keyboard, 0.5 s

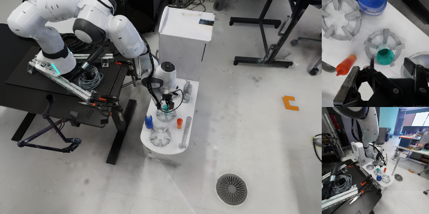R 38 1152 721, 0 100 0, -40 0 92, 70. Camera 1266, 0 85 52, 100 0 0

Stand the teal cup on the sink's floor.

> d3 f40 s3
